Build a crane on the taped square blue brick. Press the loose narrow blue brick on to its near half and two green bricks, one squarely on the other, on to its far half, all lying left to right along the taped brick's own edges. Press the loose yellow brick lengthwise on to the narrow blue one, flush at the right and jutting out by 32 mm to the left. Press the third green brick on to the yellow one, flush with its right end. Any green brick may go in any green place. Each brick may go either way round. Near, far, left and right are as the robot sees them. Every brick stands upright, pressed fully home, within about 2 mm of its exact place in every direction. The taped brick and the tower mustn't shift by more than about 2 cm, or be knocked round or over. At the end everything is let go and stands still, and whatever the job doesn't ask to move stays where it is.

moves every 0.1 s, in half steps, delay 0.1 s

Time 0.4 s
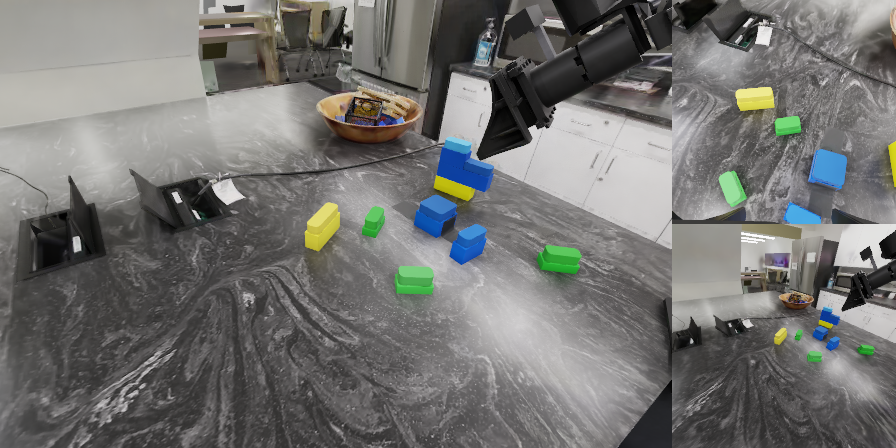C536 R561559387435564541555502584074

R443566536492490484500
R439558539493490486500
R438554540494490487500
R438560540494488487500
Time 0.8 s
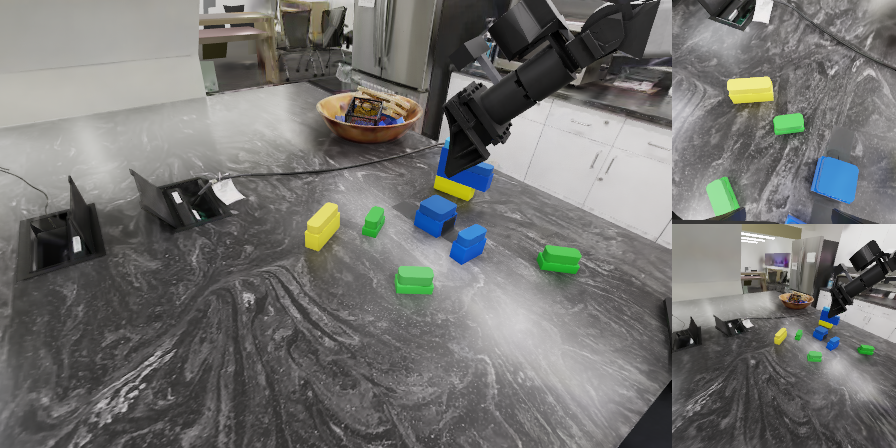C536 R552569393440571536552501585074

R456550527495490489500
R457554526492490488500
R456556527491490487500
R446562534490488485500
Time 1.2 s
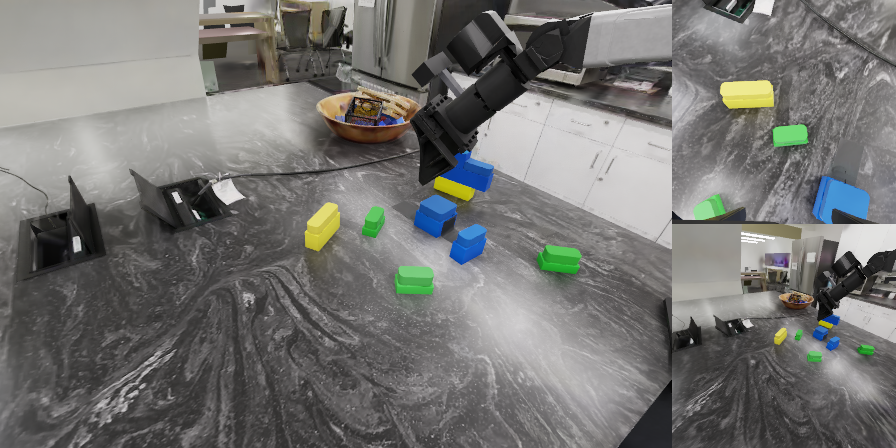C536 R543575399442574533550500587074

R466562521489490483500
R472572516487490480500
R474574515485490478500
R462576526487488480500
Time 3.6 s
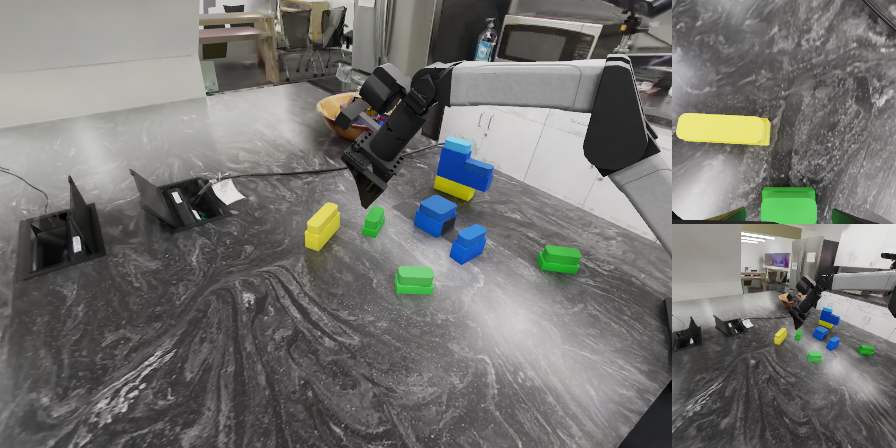C536 R521598413450584521541501591074

R509516496
R505506497
hold
hold
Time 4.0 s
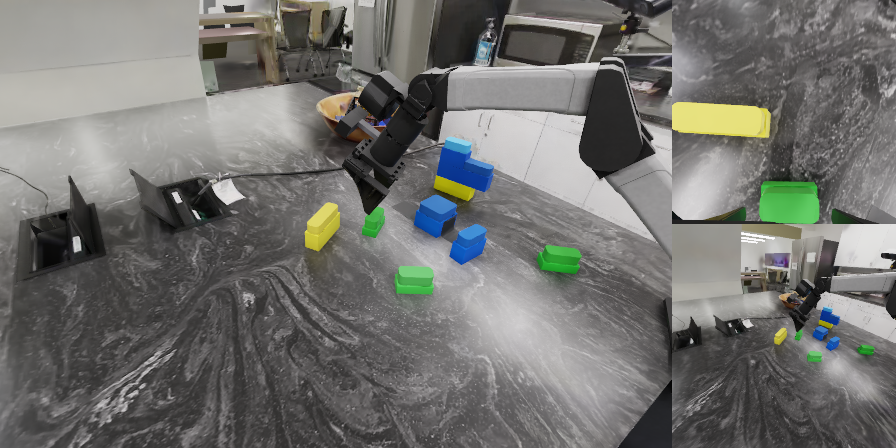C536 R522601412453586519540502591074

hold
R501514502
R503526501
R501524502
R496516505
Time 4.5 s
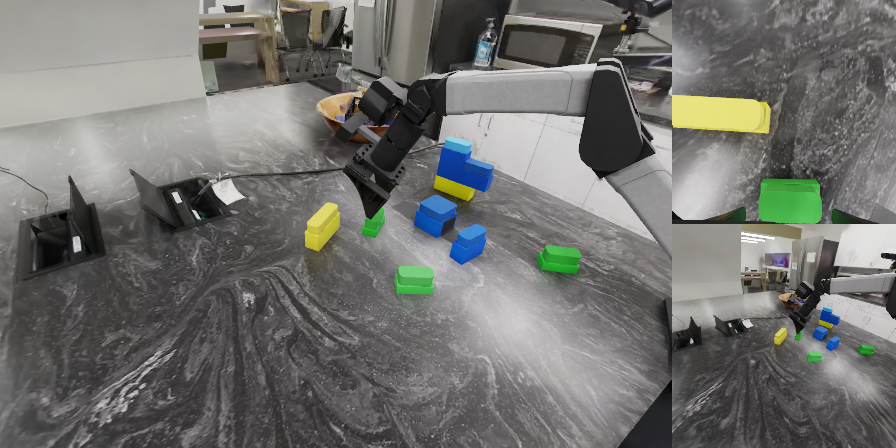C536 R523604411455588517540503591074

R486504512506500508500
R486506512507500510500
R488500511506500508500
R487496509506500508500
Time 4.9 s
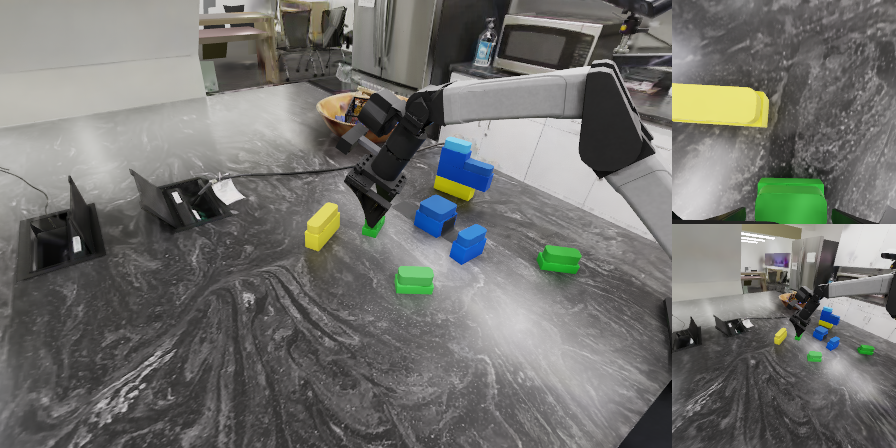C536 R524609411456588517540503591074

R483490511507500510500
R483494511507502510500
R487500509506500508500
R487494509506500508500
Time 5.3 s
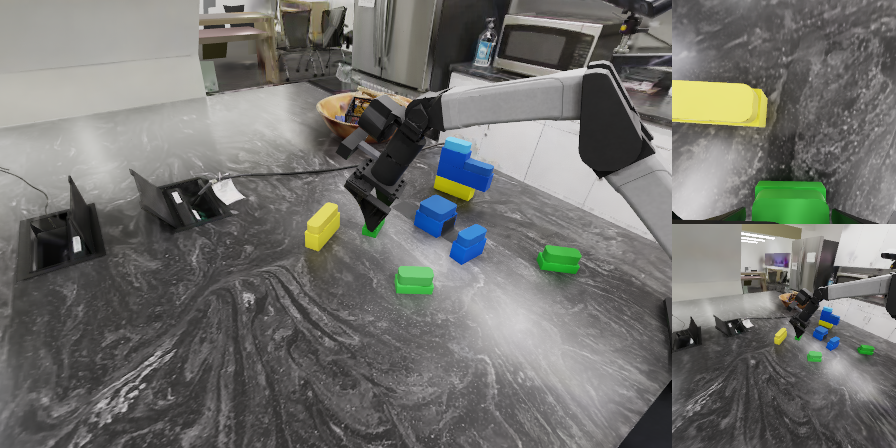C536 R524611411455588517540503591074

R487488509506500508500
R487484509506500508500
R487484509506502508500
R488484508504500507500
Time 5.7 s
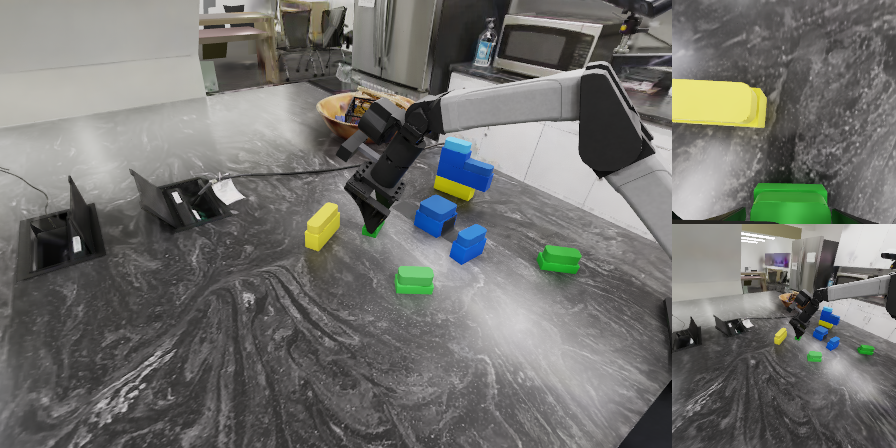C536 R524612411455588517540503591074

R488484508504500507500
R490482507504500507500
R492484506503500505500
R495486503
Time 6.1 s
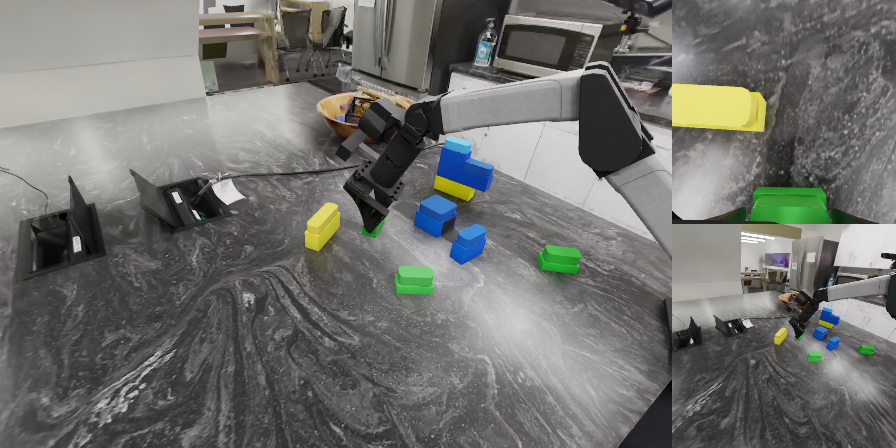C536 R523612412453587518540502591074

R498486501
R498488501
R498488501
R498488501
R498488501
R498488501
R498488501
R500492500
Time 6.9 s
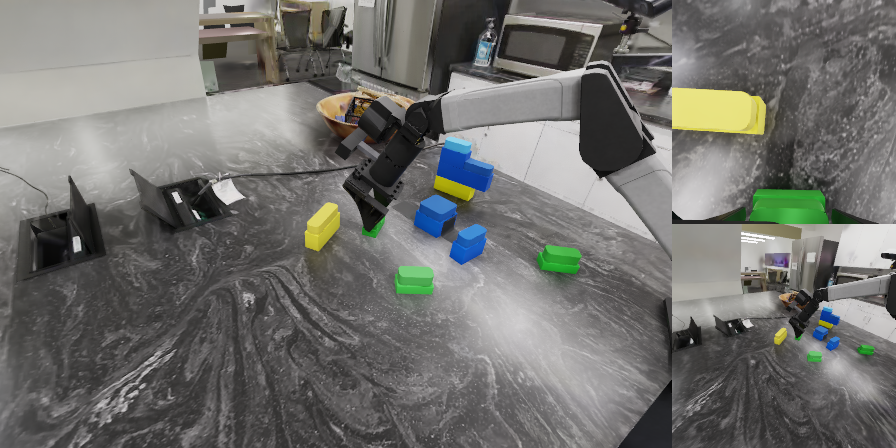C536 R523611412453586519540502591074

R500494500
hold
hold
hold
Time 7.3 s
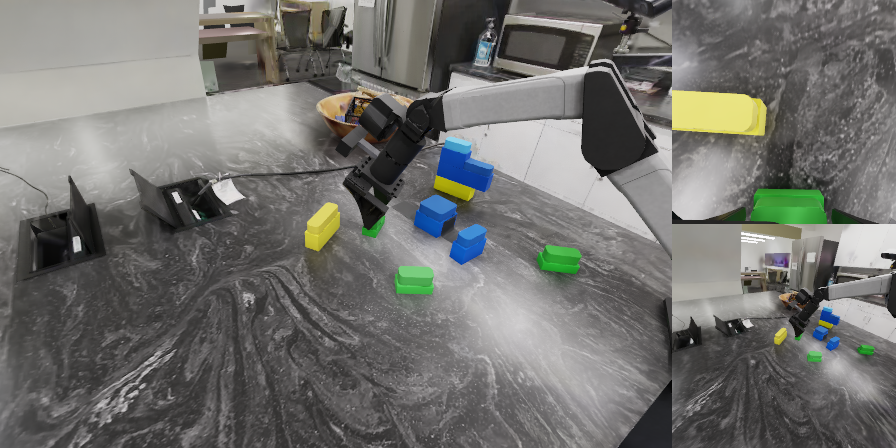C536 R522610412452586519540502592074

R500502500500500500471
R500502500500500500471
R500502500500500500484
R500502500500500500491
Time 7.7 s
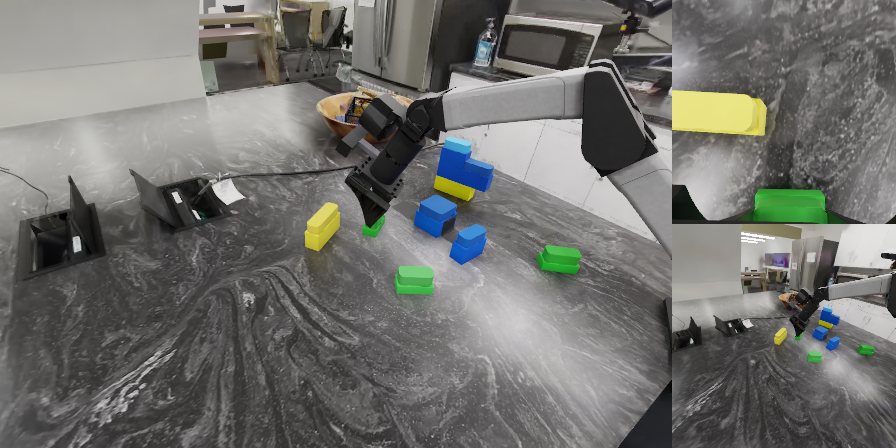C536 R522610412452586519540502592056

R500502500500500500491
R500502500500500500491
R500488500
R500476500
R503454501500506500490
R506436501501508502490
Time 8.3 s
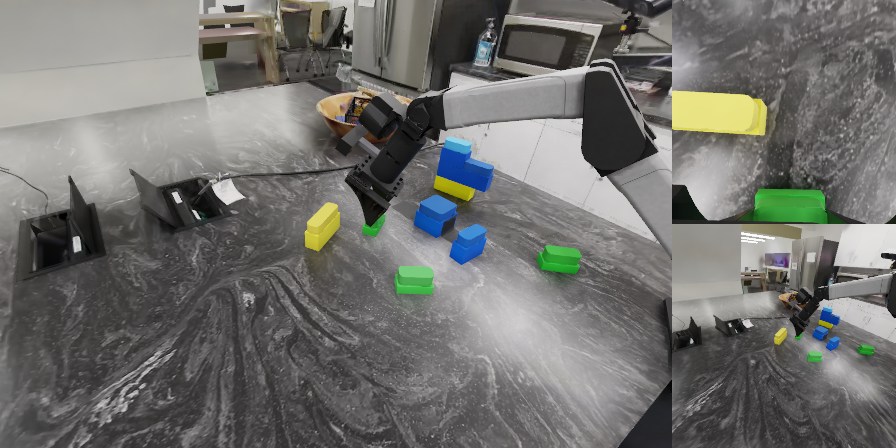C536 R522609412452586519540502592056

R527420504500518500490
R548406506500526500490
R581408513500536500490
R604414522501544502490
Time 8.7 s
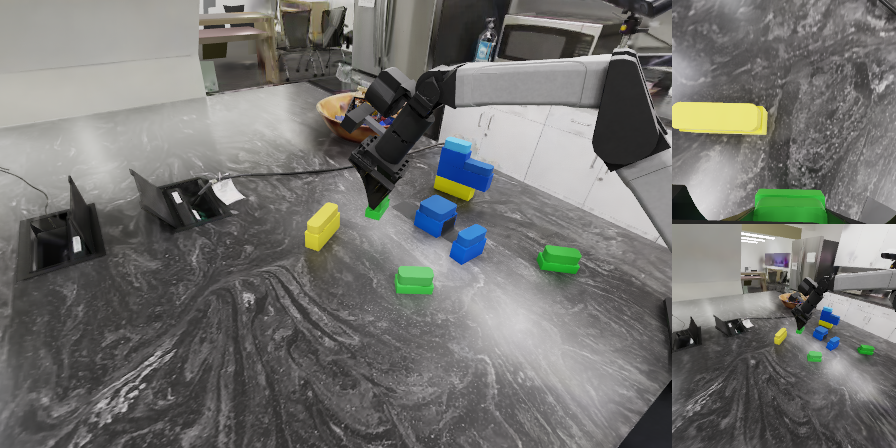C536 R525596413451584522545503589056

R617448523500546500490
R607480522499546498490
R588506520498540497490
R551520514498528497490
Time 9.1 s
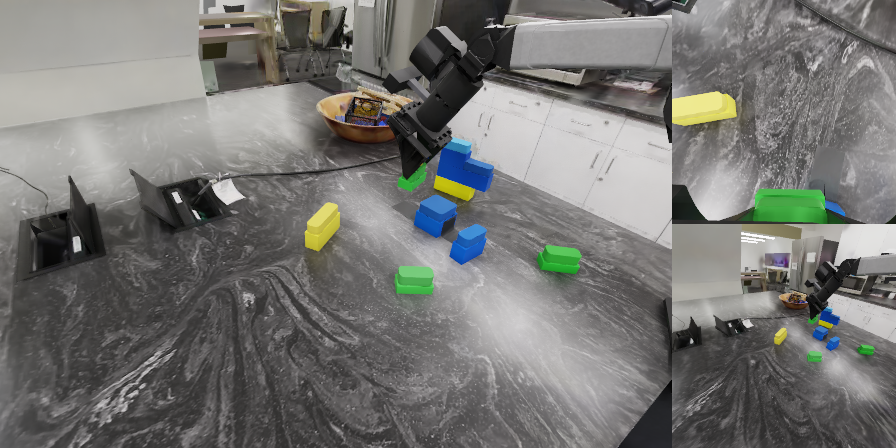C536 R543583416455583532562503579056

R537528511499524498490
R529530511501522502490
R531530510501520502490
R530524516504520502490
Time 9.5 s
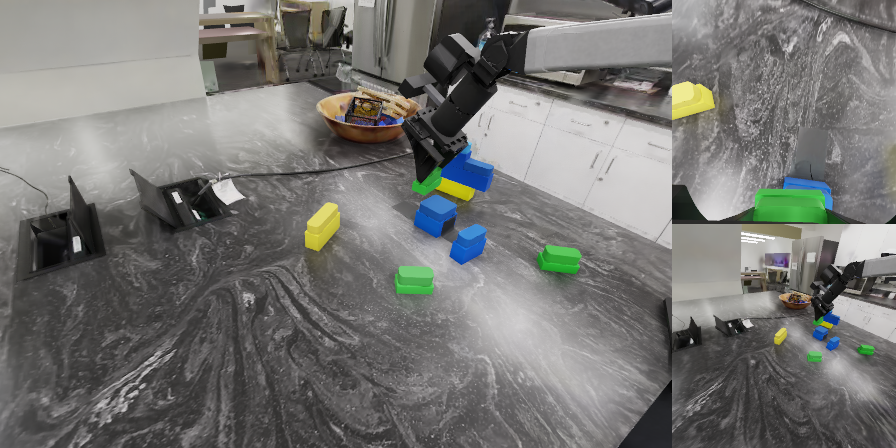C536 R550587416459584535569504572056

R520516518505516504490
R510518515505512504490
R504522509504510502490
R501526509503510501490
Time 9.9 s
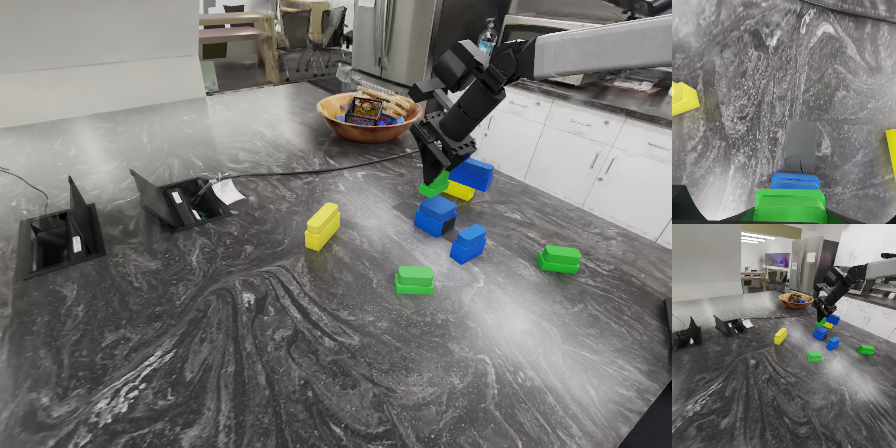C536 R553588417460584538573504568056

R504530507503510501490
R504530507503508501490
R504526507502508499490
R503516508503508501490
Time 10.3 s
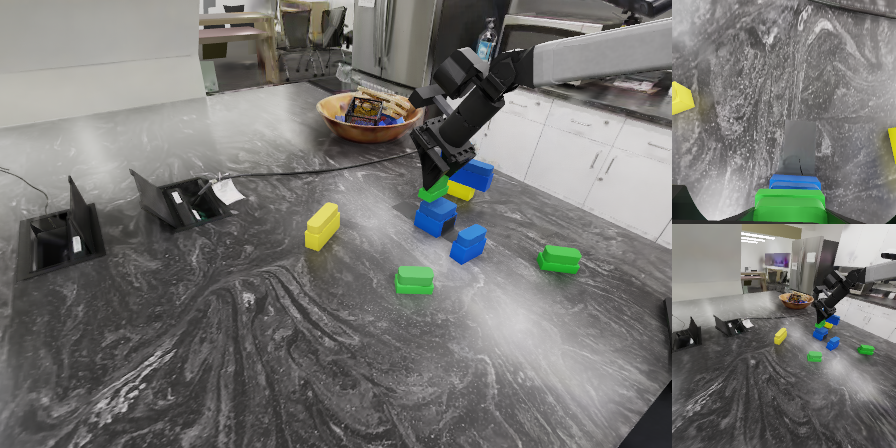C536 R554591417460583538574504567056

R501510509503508501490
R503512508503506501490
R503512505502506499490
R505514504501506497490
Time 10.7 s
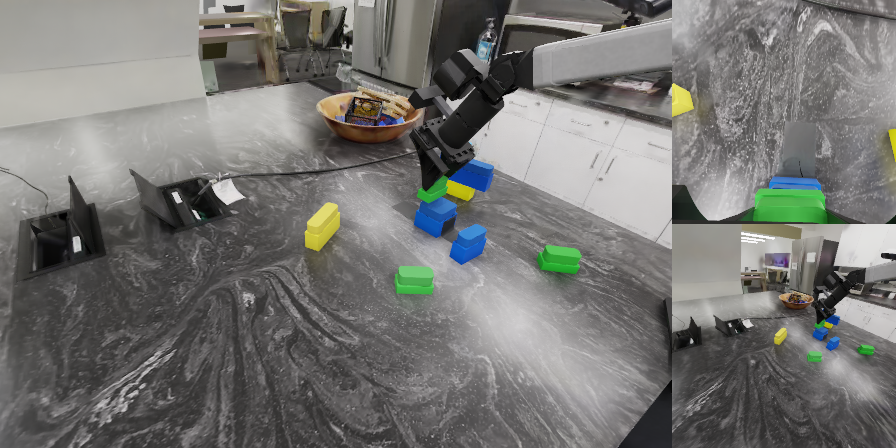C536 R554592418460583539574504567056

R505510504
R504510502
R501508502
R502508499
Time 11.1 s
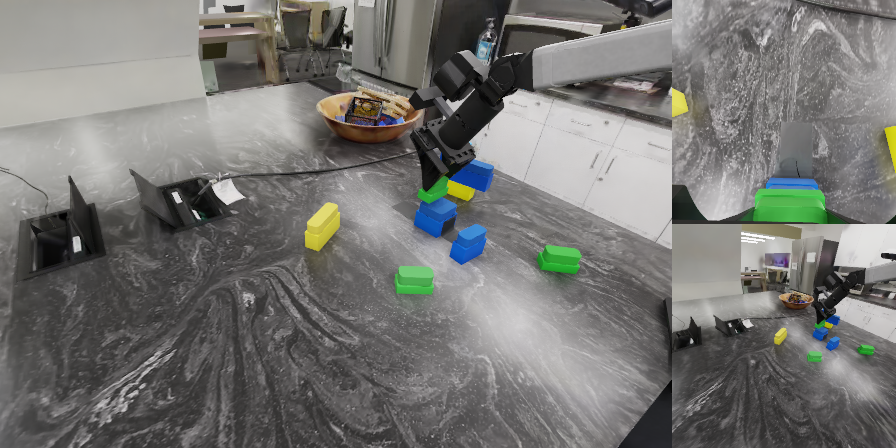C536 R554592418461583541576504565055

R500506500
R500506500
R499506498
R500506500
R500506500
R499506498
R500506500
R500506500
R500506500
R500506500
R500504500
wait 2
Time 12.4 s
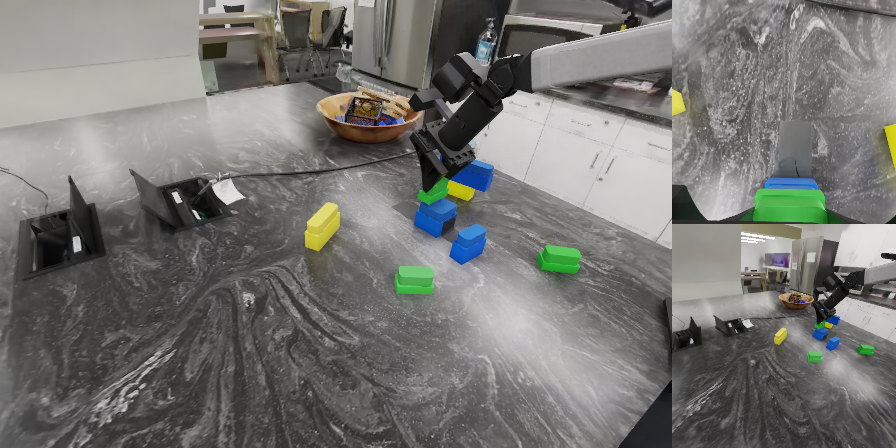C536 R554593418462583541576503565055

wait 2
R500512500499500498490
R500524500495500496490
R502536499494500494490
R502538499494500494490
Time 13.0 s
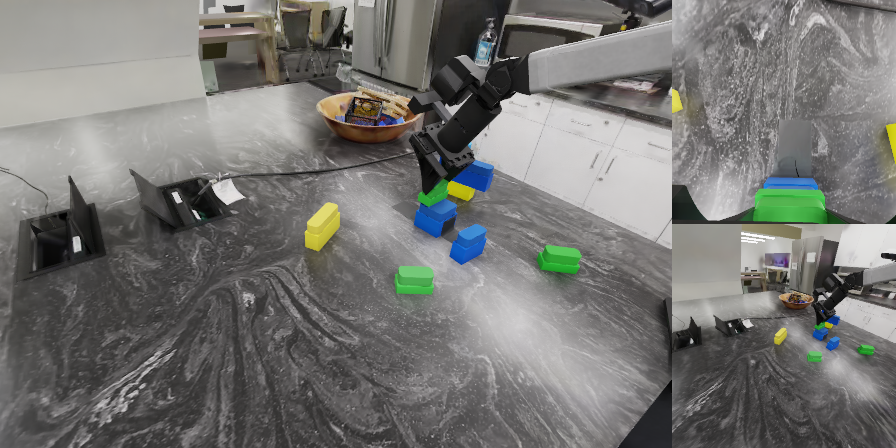C536 R554595418463584540576503565055

R502526499497500495490
R502518499498500497490
R502518496498500497490
R502522496495500496490
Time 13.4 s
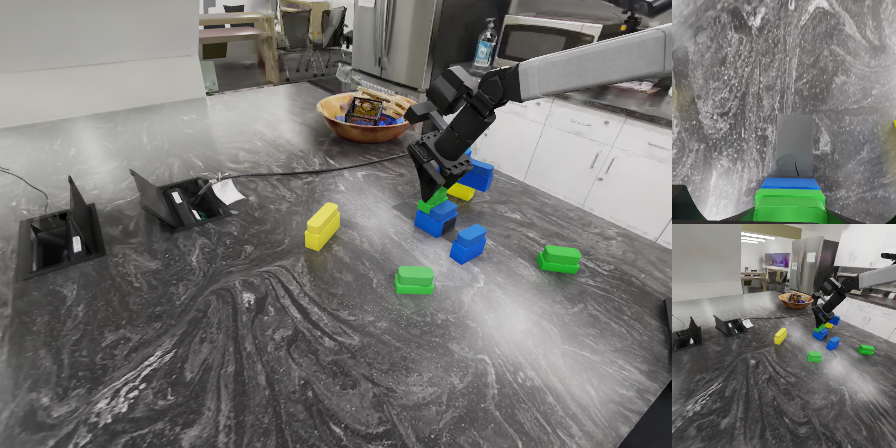C536 R555599418465586538576503564055

R502526496495500496490
R503530498495500496490
R504526499
R505524497
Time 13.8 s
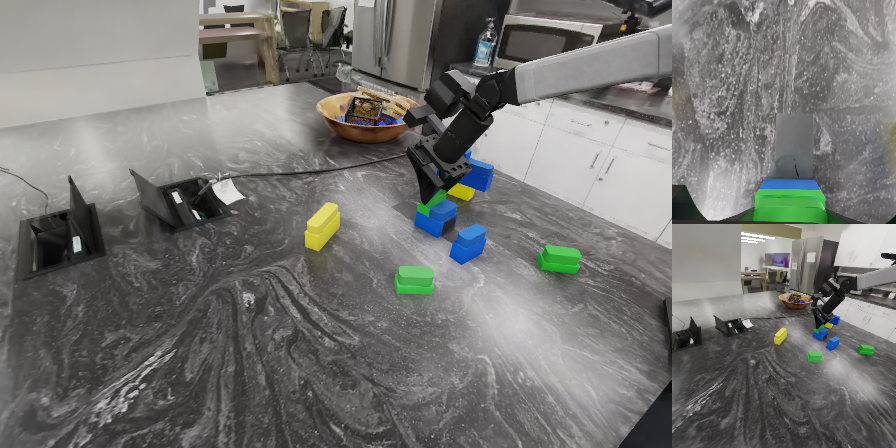C536 R555600418466586537576503564055

R505522497
R505522497
R505522497
R505522497
R505522497
R505522497
R505522497
R502508499499500498490
R500494500501500502490
R500494500501500502520
R500492500501500502520
R498478501503500505516
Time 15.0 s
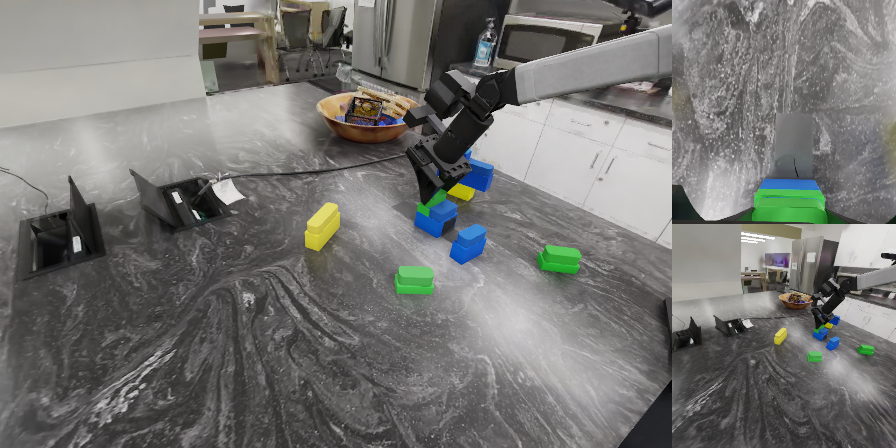C536 R555601418466586537577503564067

R496462501507500507500
R496442501509500510500
R494422502514500514500
R494400502517498518500
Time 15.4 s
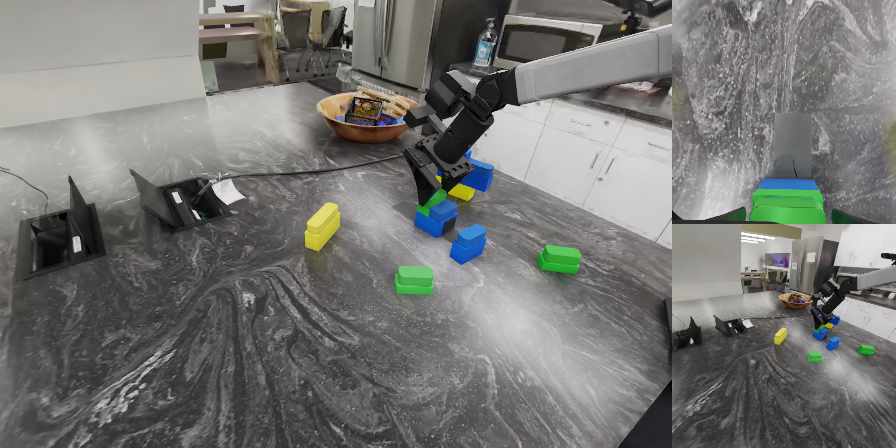C536 R555600419466586537577503564074

R494380502522498522500
R508396473513502515500
R522422444504506507500
R533450427496508501500
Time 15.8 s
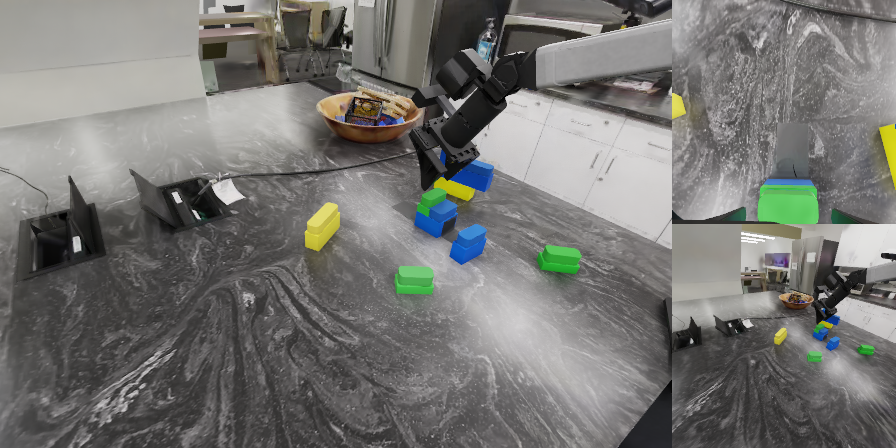C536 R555590418461582542577504564074

R538480414490510492500
R540498405488510489500
R541502407488510489500
R532492430493510493500
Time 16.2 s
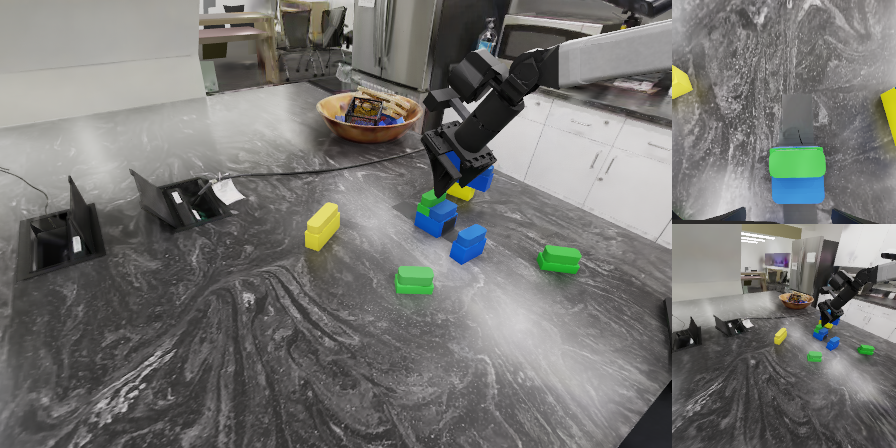C536 R560591407466586539579504561074

R527486443497508495500
R522482454501508497500
R521484452501506497500
R519484456501504497500
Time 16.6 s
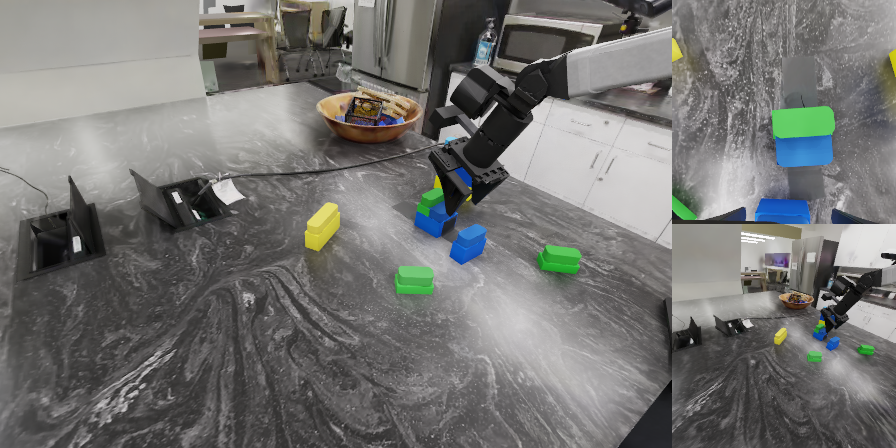C536 R565595399472589535582503558074

R516482463
R513482472503504501500
R510482476
R505480479505502504500
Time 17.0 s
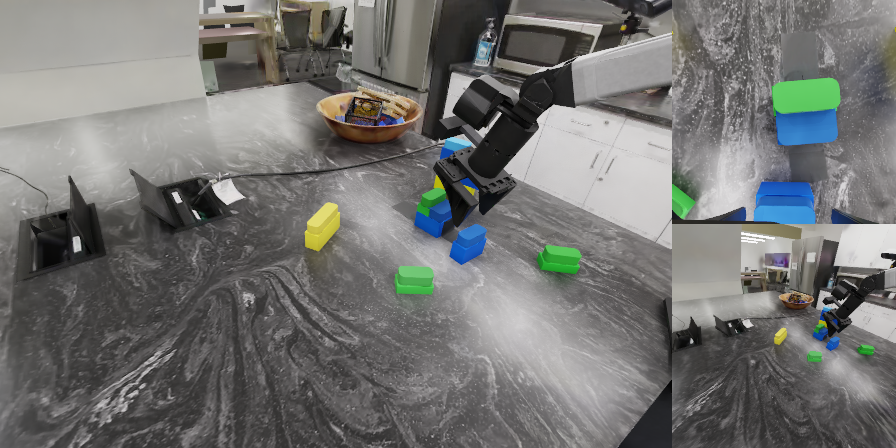C536 R567597395475591534583502556074

R504482481505500504500
R500480483506500506500
R497476488507500507500
R494472492507500507500
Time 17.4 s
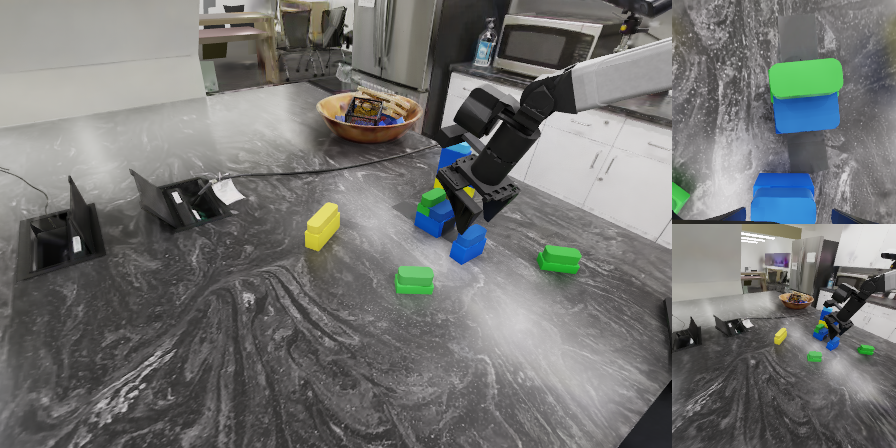C536 R569600392478592532583501556074

R489468495508500509500
R489466498508500509500
R489466498510500508500
R489466498510500508500
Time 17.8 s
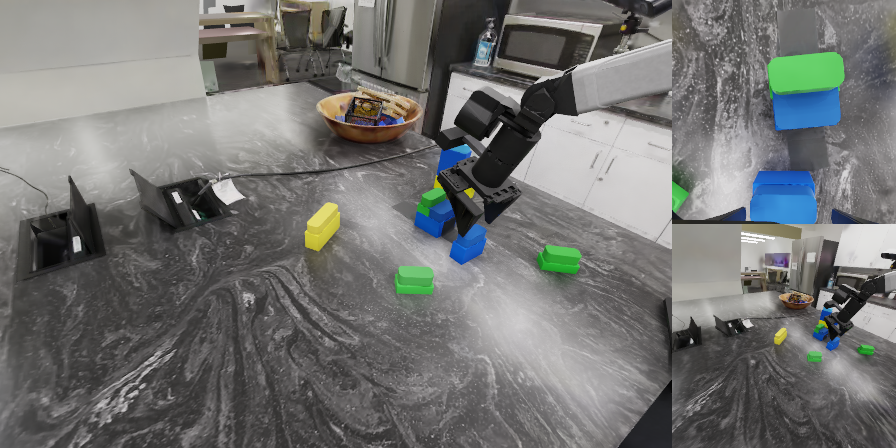C536 R569600392478592532583501555074

R491470497507500507500
R494480499504500507500
R498492501
hold
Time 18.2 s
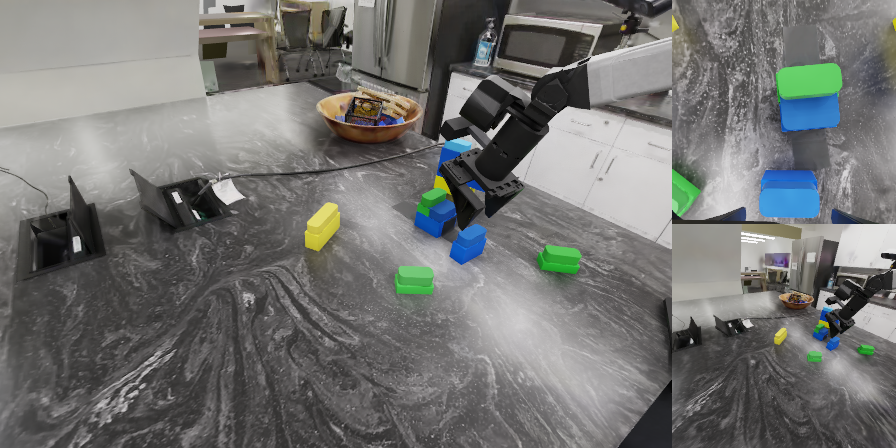C536 R568596391474590536583502556074

hold
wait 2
R501514502
R501526502
R503526501
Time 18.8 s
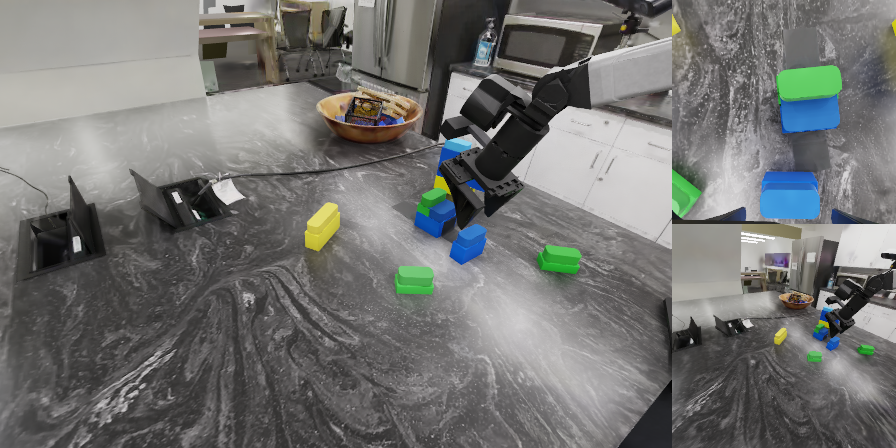C536 R568596391474590536583502556074

R503530501
R501528504
R499530503
R499526503
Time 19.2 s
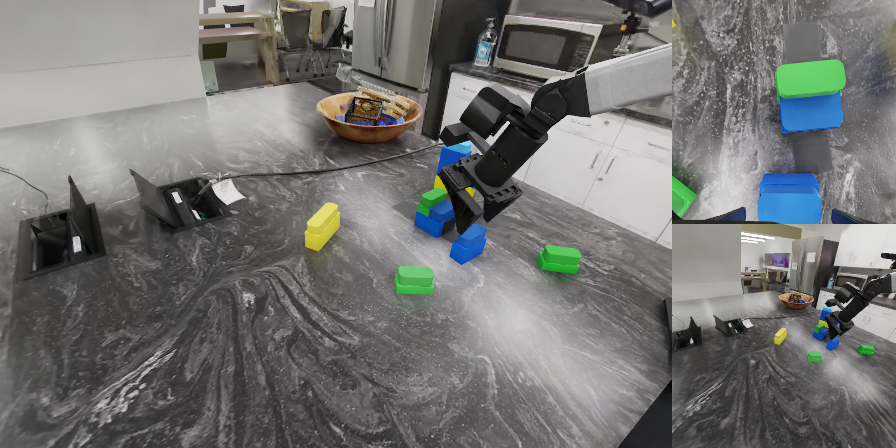C536 R568599391473589536583502556074

R501528502
R501530502
R503536501
R503538501497498495500
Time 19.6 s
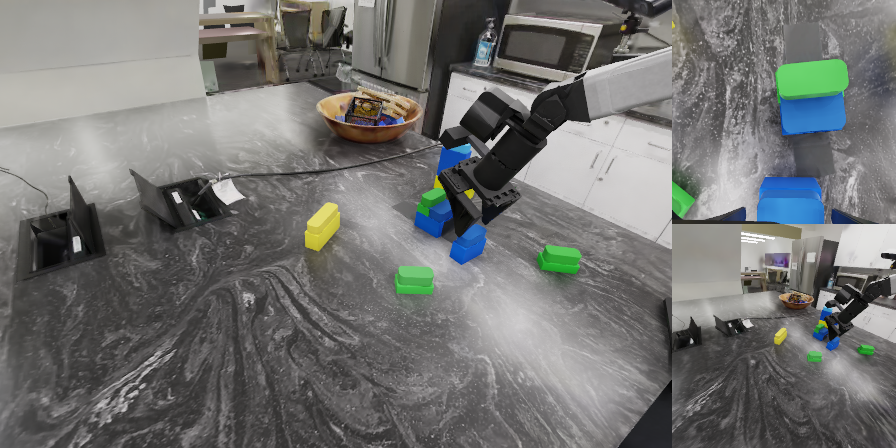C536 R568601391473589537583503556074

R503532501497498495500
R503526501497498495500
R503522501
R503520501
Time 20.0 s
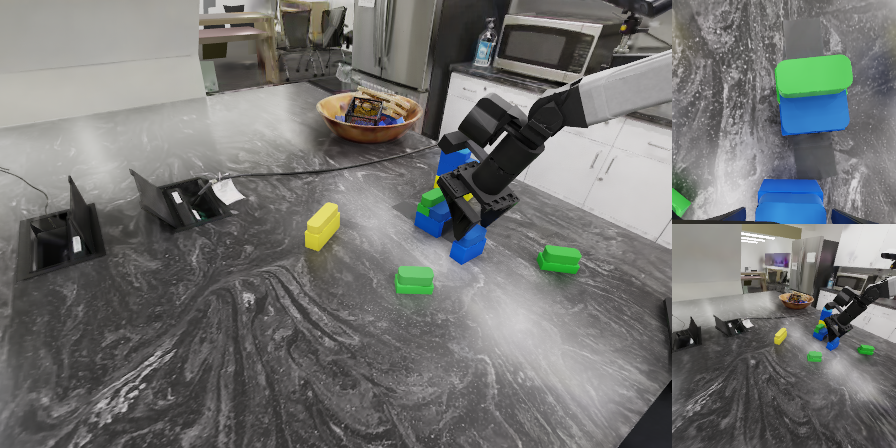C536 R568602391473589537583503556074

R504520499497500495500
R506520498497500495500
R506518498497500495500
R504512499
